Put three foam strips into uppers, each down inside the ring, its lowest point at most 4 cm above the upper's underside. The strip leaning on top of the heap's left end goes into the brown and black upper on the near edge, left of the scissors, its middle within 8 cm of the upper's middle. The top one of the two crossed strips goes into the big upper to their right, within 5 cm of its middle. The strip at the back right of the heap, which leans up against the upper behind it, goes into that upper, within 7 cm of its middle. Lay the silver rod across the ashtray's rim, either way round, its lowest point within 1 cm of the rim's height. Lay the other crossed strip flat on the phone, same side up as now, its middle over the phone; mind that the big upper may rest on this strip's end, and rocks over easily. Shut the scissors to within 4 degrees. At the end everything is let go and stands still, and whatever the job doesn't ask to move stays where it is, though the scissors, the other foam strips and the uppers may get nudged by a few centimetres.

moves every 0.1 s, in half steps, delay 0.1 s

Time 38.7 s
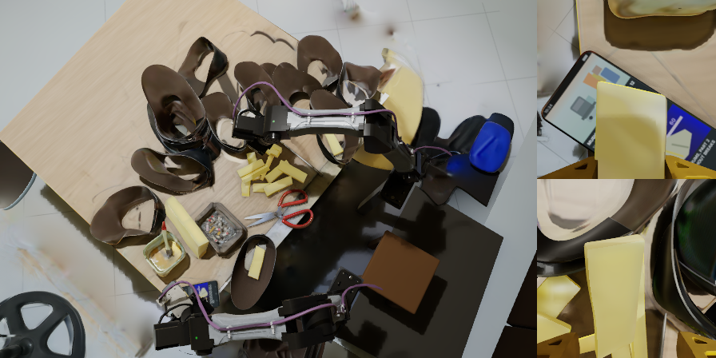C575 R494791364484594530556484581045 L442792243465587535572501569026

hold
hold
hold
hold
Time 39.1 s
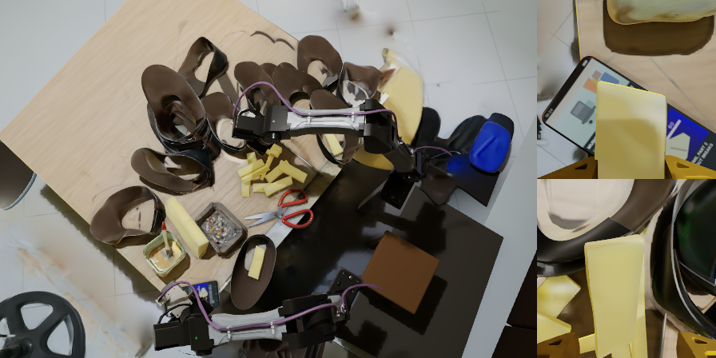C575 R494791364484594530556484581045 L442791244465587536572501569026

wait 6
R496516502 L504516500
R494534506 L504532502
R492550506500500498500 L506556504
R496566506 L506576504
R496568506500500494500 L502580504
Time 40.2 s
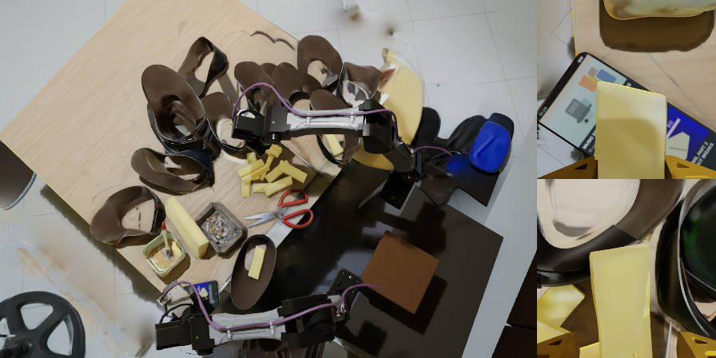C575 R493793364482594530557485581045 L443794244466587536572500569026

R500574506500500492500 L496574504498500500500
R502566506500500490500 L492560504
R506562506498500488500 L492552504
R508558506498500488500 L496544502
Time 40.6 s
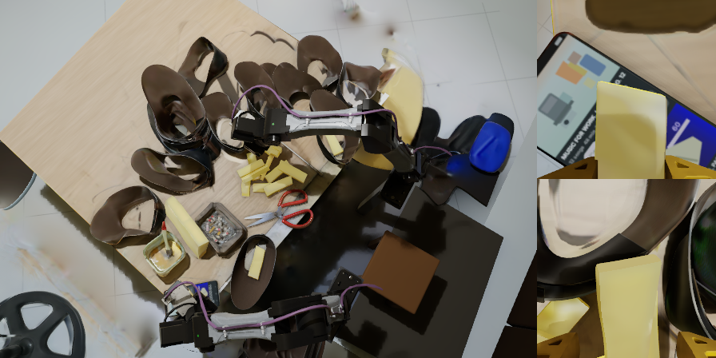C575 R491795364479593530557486581045 L443803244468587536572498569026

R510558506498500486500 L498540502
R512558504498500486500 L498532502
R514558504498500484500 L500526504
R514552504498500486500 L502524504498500502515
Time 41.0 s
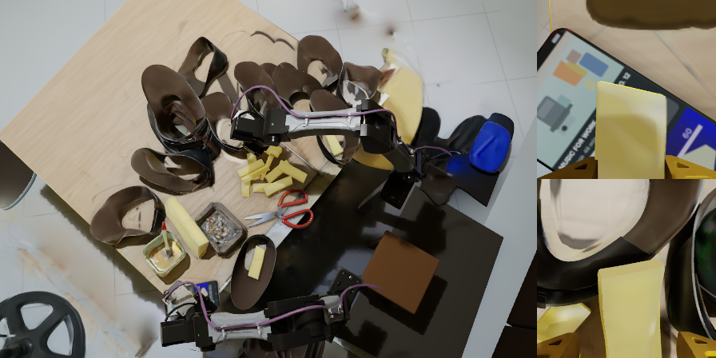C575 R491796365480593530557486581045 L443806244466587536572499569026

R510534504500500490500 L504522504498500500515
R504512502 L506506504498500500510
L504492504
R498496500 L504488502
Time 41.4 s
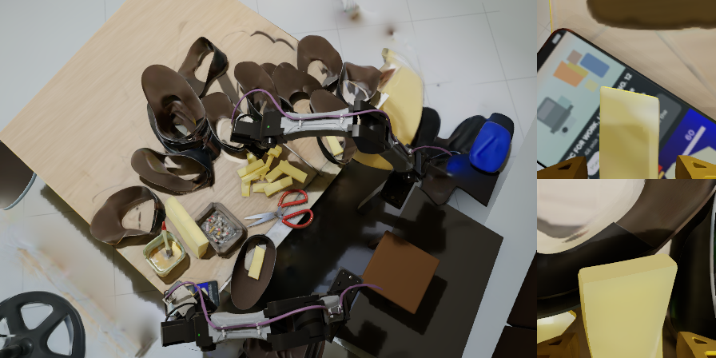C575 R493802365485594530556483581045 L442806244466587536572500569040

R498496500 L504478502
R498496500 L504472502
R498496500 L504464500
R498496500 L502460500
R498496500 L502460502
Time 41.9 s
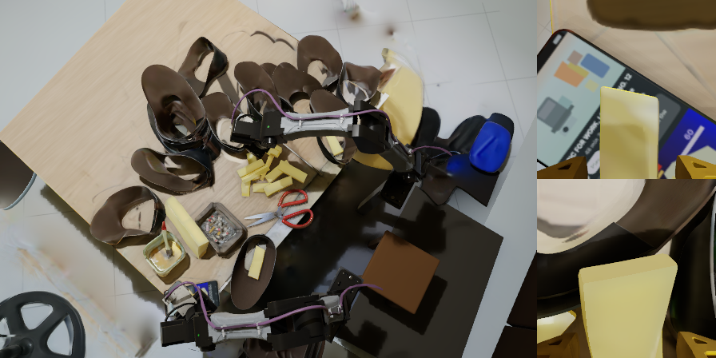C575 R493802365485594530556483581045 L442806244466587536572499569040

L502458502
L502454500
R498496500 L502450500
L502452500
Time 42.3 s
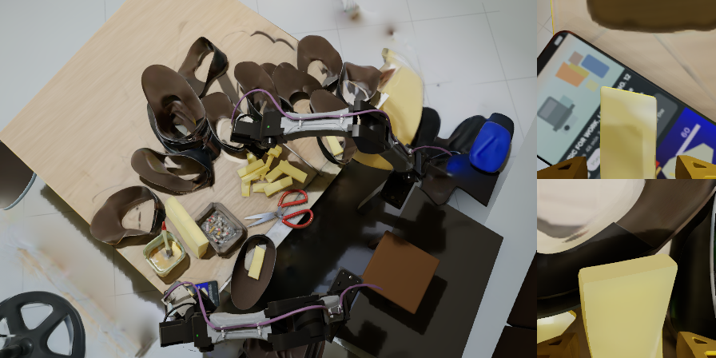C575 R493802365485594530556483581045 L442805244467587536572498569040

L502456502
L502460502
L502464502
L500464500
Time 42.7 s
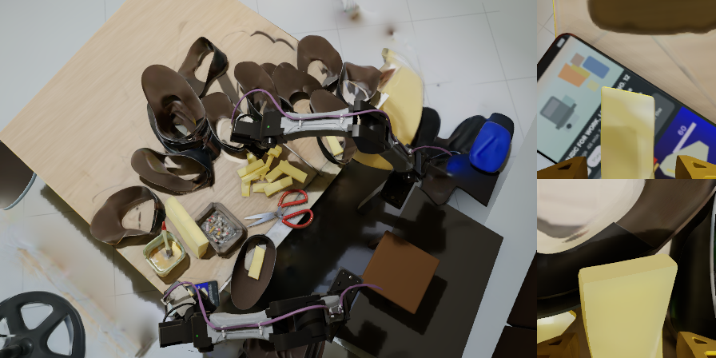C575 R493802365485594530556483581045 L443804244468587536572498569040

L500464500496500506500
L498468500
L498480500
L502494500
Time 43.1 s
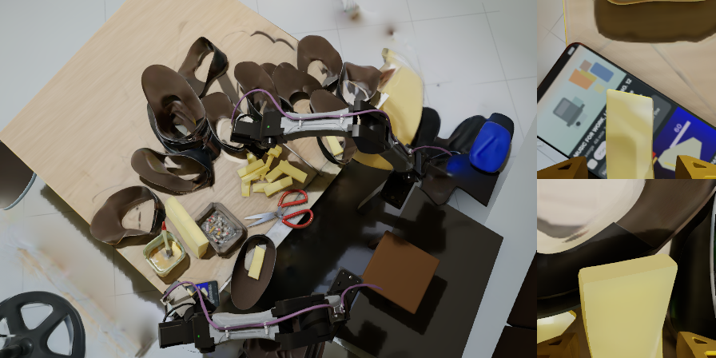C575 R493802365485594530556483581045 L442800244465587536572500569040

L504506502
L504506502
L502506502
L502504500
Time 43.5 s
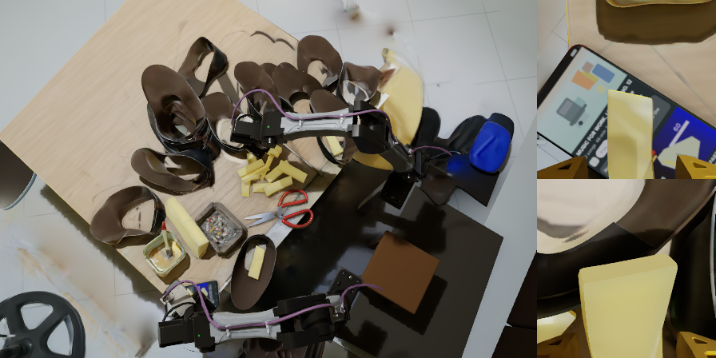C575 R493802365485594530556483581045 L442798244465587535572502569040

L502504500
L500504500
L500504500
L502504500
hold
R502500500500500500477 L514494510502494496500
R500500500500500500477 L526482521500490494500
R500500500500500500488 L545470537500484492500
